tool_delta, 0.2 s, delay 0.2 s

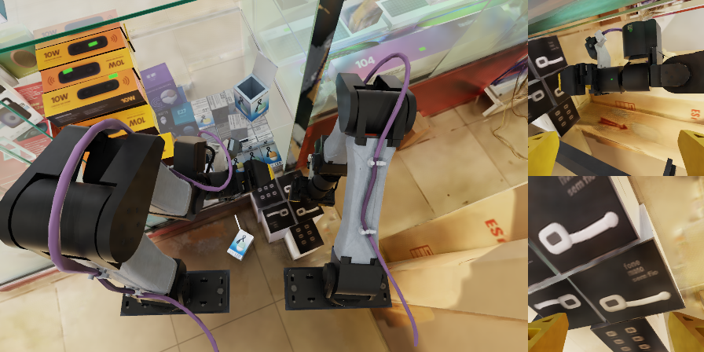R 144 854 243, -15 98 -9, 98 14 -12, 70. L -5 635 227, 81 51 29, 53 -85 1, 87. Camera 1116, 1 94 35, 100 -1 0

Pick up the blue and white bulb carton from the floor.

R508507491500482506501 L461410542534493539501
